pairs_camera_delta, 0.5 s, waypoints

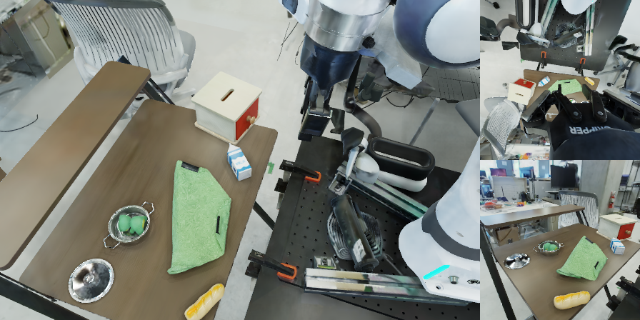R 109 -61 569, -7 59 81, -17 79 -59, 55. Camera 794, 0 -60 -80

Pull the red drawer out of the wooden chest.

position x=-13 y=-69 z=+209 rotation rx=+5.6 ry=-1.4 rz=+19.5 grip=+1
